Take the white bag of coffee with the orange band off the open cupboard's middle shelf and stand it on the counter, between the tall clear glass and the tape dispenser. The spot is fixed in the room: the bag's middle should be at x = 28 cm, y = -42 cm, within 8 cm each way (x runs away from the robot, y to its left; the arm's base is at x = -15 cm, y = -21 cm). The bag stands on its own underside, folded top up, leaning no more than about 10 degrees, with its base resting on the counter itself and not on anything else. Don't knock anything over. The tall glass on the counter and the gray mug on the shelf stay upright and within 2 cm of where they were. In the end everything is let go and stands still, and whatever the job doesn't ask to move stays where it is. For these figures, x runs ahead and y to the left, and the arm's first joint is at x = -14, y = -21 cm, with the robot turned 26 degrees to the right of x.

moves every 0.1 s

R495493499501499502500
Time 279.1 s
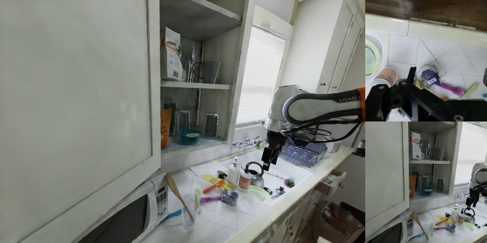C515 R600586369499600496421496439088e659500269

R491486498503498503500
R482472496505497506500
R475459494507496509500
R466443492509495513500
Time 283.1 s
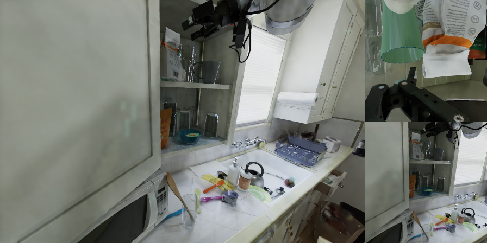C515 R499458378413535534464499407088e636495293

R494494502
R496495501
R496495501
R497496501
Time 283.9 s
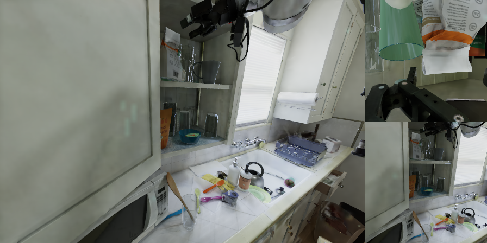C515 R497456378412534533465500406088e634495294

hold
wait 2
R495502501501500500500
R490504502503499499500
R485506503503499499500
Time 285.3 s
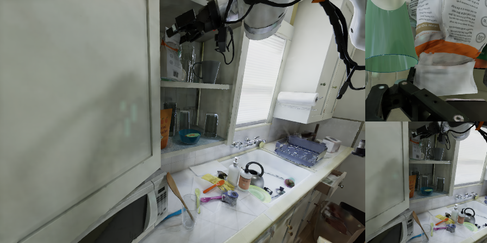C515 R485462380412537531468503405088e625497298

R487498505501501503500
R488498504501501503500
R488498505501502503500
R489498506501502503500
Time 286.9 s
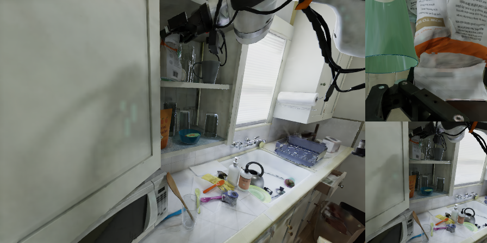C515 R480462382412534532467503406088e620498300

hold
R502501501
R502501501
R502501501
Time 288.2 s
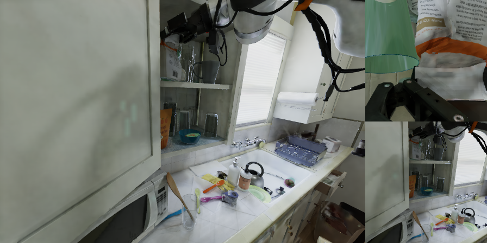C515 R480462383412534533466503406080e620498300

R500501499500499500460
R500501499500499500460
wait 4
R502497498
R503494497
R507489494
R510483491
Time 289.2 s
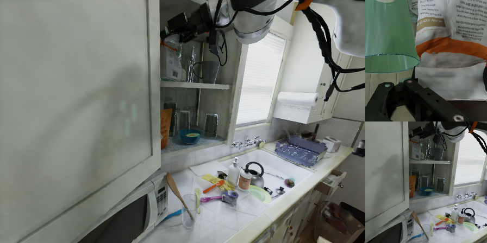C515 R480462382412534533466503406080e620498300

R510484491
R509486493
R506489496
R504493498
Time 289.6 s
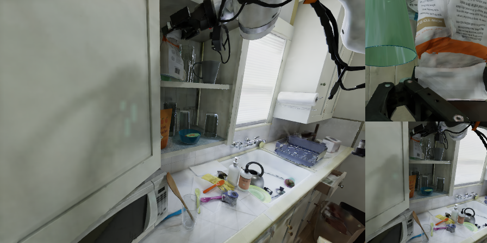C515 R482460381412534532467503406080e621498299

R502494499
R502494500
R501494500
R501495501
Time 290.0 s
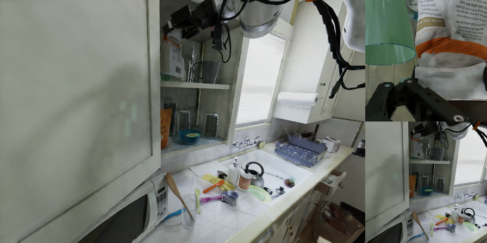C515 R483459380412534531468503405080e622498299

R500496501
R499498502
R499500502
R498501502
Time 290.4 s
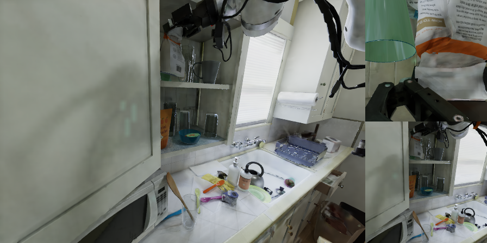C515 R483458380412534532468504405080e622498299

R498501502
R498501502
R498500501
R498500501
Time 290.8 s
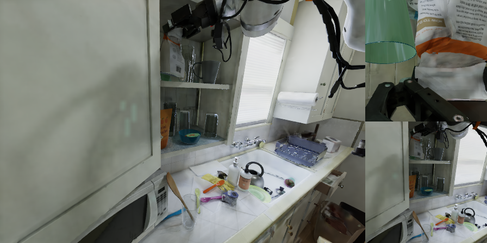C515 R483458380412535532467503406080e621498299

hold
hold
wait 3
R506499496
R511498492
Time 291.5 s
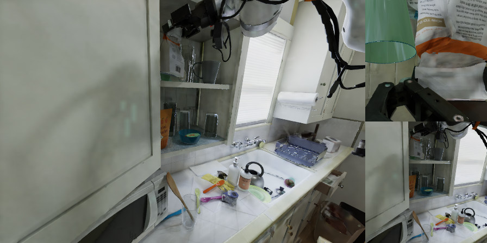C515 R483458380412535532467503406080e622498299

R521497483
R530498475
R539500467
R545502462
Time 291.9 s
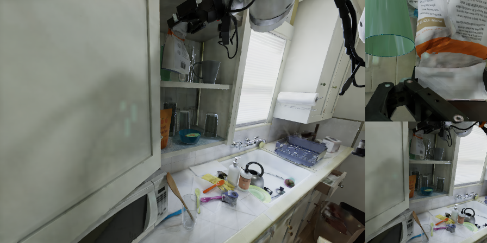C515 R488455376412534533466504406080e627496297

R542505464
R544510465499504500490
R545515467499509500490
R546517468500512500490
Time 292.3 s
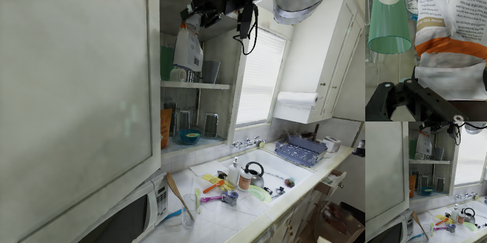C515 R499453369414534537461503408080e639495290

R548523470500515500490
R551527474500518500490
R544528480501516500490
R544533485501517500490
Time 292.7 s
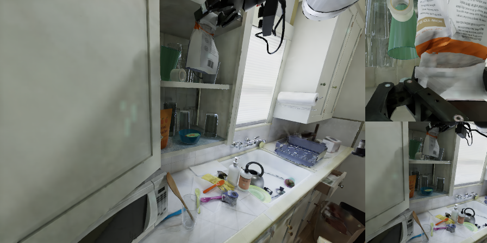C515 R511457362421535551446503416080e649496279

R545537489501519500490
R538533492501516500490
R538536493502517500490
R539539494502519501490
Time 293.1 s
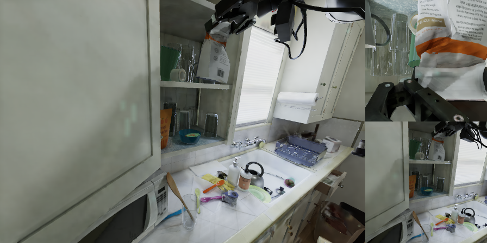C515 R520464361432536564432502426080e653499267

R534536496502516501490
R535540497502517500490
R536543498502518500490
R533540500502517500490
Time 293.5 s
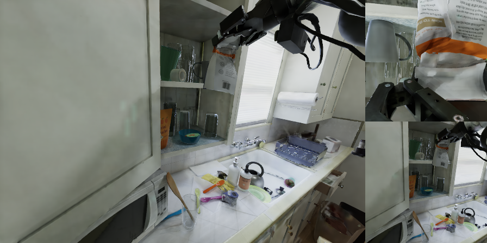C515 R528472361443535575421502439080e654503256

R533544500502518500490
R533547501502519500490
R533546501502518499490
R533549502502518499490
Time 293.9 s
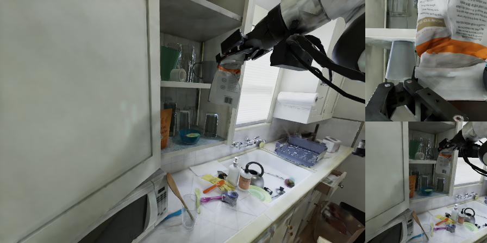C515 R534483362456535583412501453080e651507246

R533551502502519499490
R534553503502519499490
R533555503502519498490
R533555504502519498490
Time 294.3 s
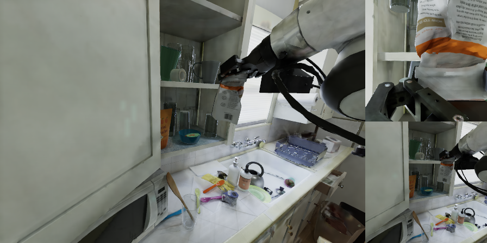C515 R539497363471535589405501468080e646513237

R533554504502519498490
R529541503502515498490
R528541503503514498490
R527542503503514499490
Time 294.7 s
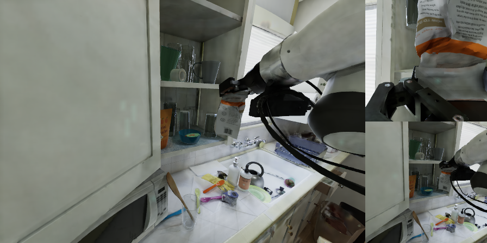C515 R543509364483535592402502481080e641518231

R528548504502516499490
R526539504502513498490
R526540504503513498490
R526541505503513498490
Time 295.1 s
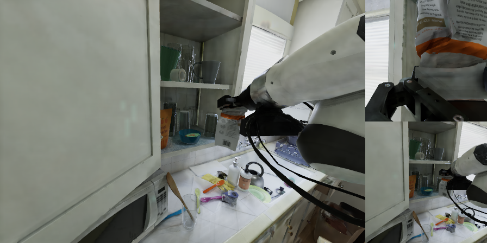C515 R546521365493536593400501492080e637522227

R526547505502515498490
R524538505502512498490
R524538505503512498490
R524540505503512498490
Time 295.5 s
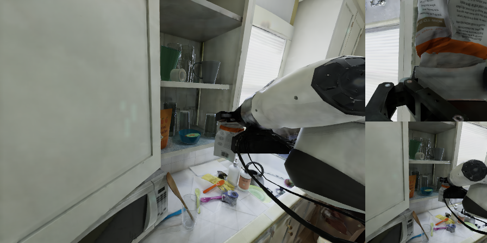C515 R548533366503536593400502502080e632525225

R525546505502513498490
R523537504502511498490
R523537505502511499490
R523539505502511499490
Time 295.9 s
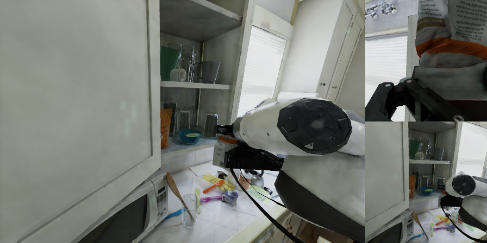C515 R549544367511535593401503510080e627527224

R523545505502512499490
R522537504502510499490
R522538505502510499490
R522539505502510499490
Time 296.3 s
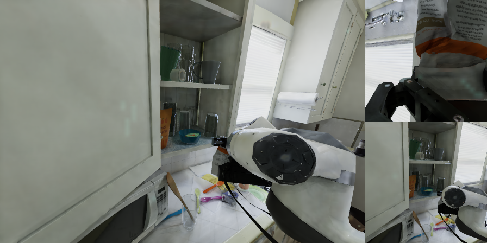C515 R550555368517535592401503517080e623529223

R523545505501511499490
R522535505501509499490
R522536506501509499490
R522538506502508499490
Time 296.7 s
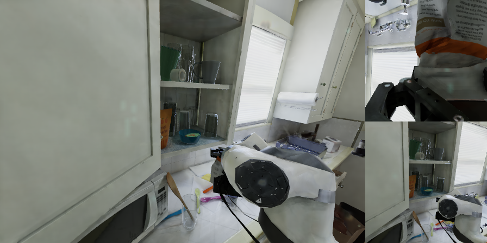C515 R551568368523535591403503523080e617532223

R521544506502508499490
R521535506502506499490
R520536507502505499490
R519537508501503500490
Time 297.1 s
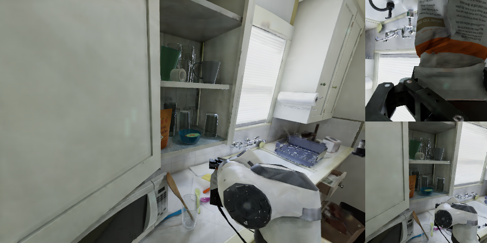C515 R552580368527535590404504527080e613534223

R518543509
R519534509
R519536510502503500490
R518537510502503500490
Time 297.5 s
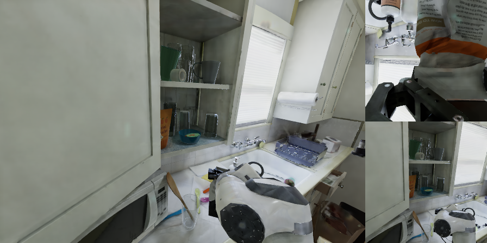C515 R552592368527535590404503527080e609536224

R518543510502502500490
R518533510502502499490
R519533511503502499490
R519534511503502499490
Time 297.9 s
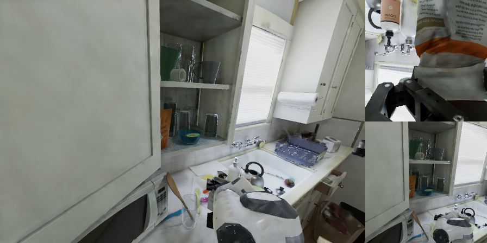C515 R552605368527536589404504527080e604539224

R519537512503502500490
R519529512504502499490
R519525513504503499490
R519520514504503499490
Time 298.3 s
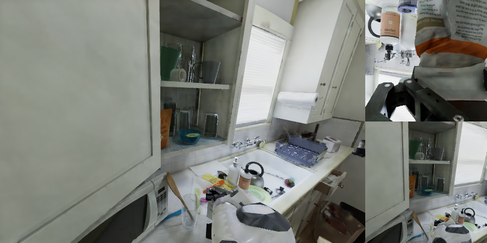C515 R552616368527537589404504527080e600542225

R517517513504502499490
R516514513504502499490
R515510513504502499490
R515507514504502499490
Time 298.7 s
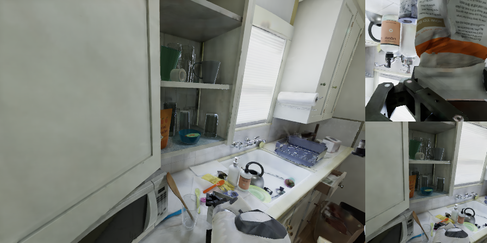C515 R553622368527537589404504527080e597545225

R515505514504502499490
R515504514504502499490
R515504514504502499490
R515504514504502499490
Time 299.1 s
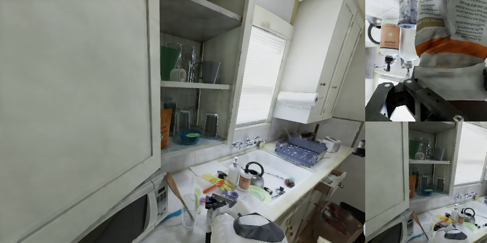C515 R552626368526537589404504527080e596547225

R515502514504502499490
R515498514504502499490
R516496514504503499490
R516494514504503499490
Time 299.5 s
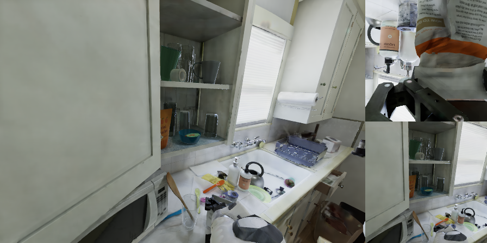C515 R552627368526536589404504527080e595548225

R516494514503503499490
R516494514503502499490
R515494512503502499490
R512495509502501498490
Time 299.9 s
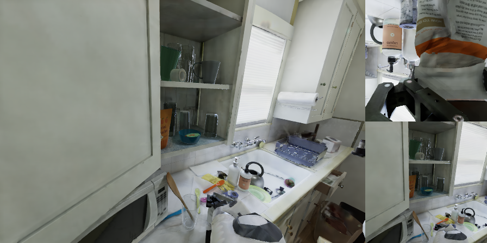C515 R555626371529535589405502530080e594550225

R507497504
R503499501
hold
R499500497
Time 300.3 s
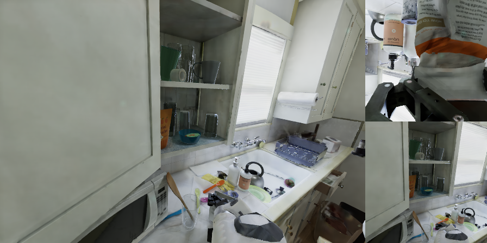C515 R556626372529533590405504530080e594553224

R499500497
R500500497
R500500497
R500500498
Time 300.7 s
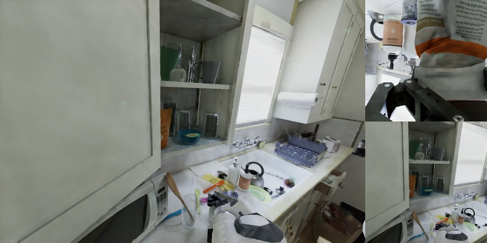C515 R556626372529533590404504529080e594553224

hold
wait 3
R501503499
R501506499
R500508499
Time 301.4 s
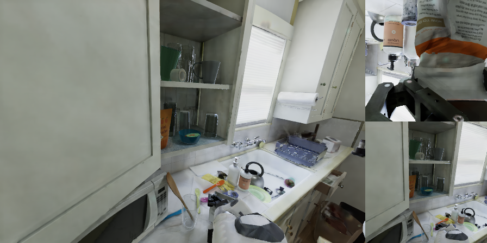C515 R556626371529534590404504529080e594552224

R500510500
R500513500
R500513501
R500514502
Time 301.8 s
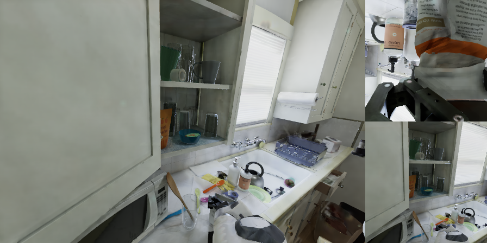C515 R556628370529534589404504529080e594552224

R499514503
R499516503
R500500500500500500490
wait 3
R500500500500500500514
R500500500500500500509
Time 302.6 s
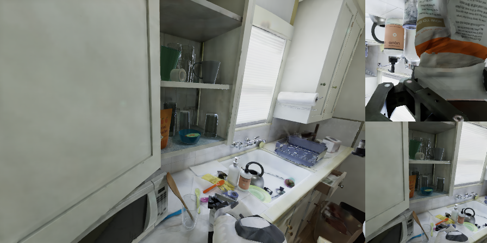C515 R557628370529534589404504529082e594552224

R500500500500500500509
hold
hold
R500502499
R500502499
R500502499
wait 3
R501501496
R502499493
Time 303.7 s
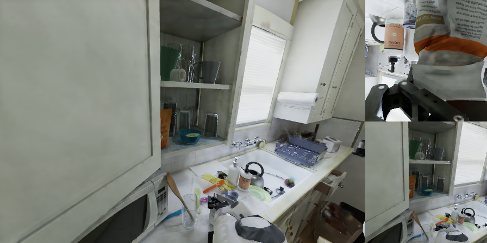C515 R556627370529534589404504529088e595552224

R502497488
R502494483
R499490477
R497487472
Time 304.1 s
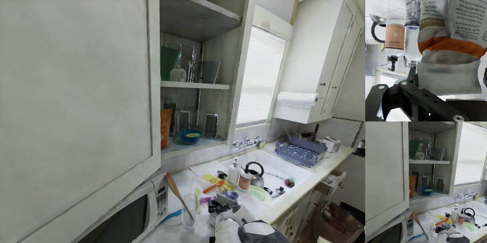C515 R556627365528534590404505528088e599551222

R493481467
R490478465
R489469466
R487463467
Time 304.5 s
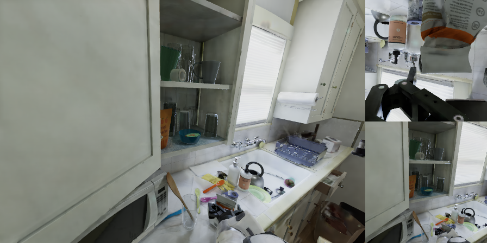C515 R553621357527533590404504527088e607548218

R491471478
R495482488
R498492497
R500496501
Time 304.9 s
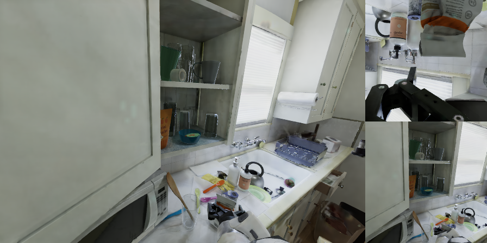C515 R551615351527534590404504527088e614544217

R500496502
R498496502
R497497501
R498499501
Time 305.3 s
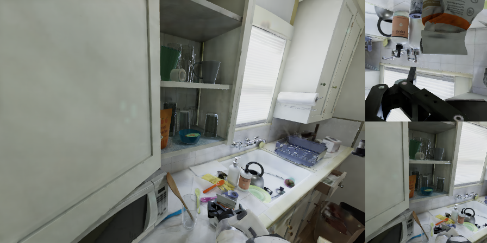C515 R551614351529534589404504529088e613544218

hold
hold
hold
hold
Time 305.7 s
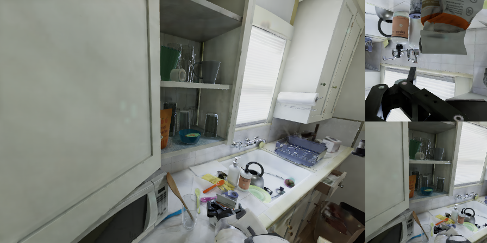C515 R551614351529535589405504529088e612544218

hold
hold
hold
hold
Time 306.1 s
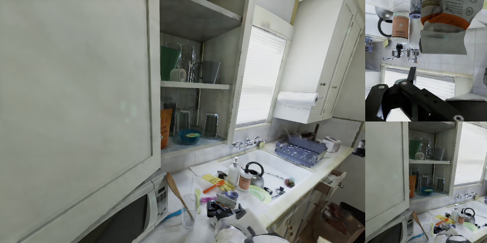C515 R551614351529535589405504529088e612544218

hold
hold
hold
hold
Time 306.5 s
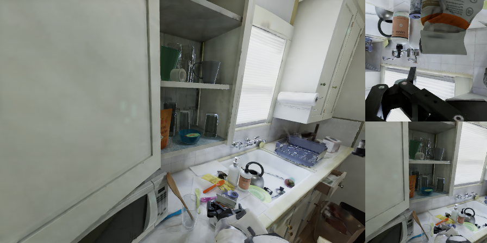C515 R551614351529535589405504529088e612544218

hold
hold
hold
hold
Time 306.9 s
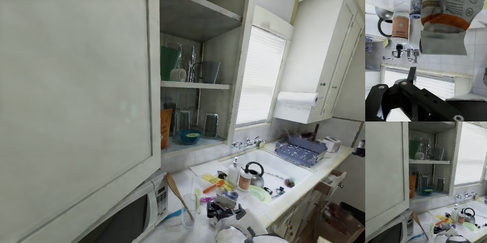C515 R551614351529535589405504529088e612544218

done
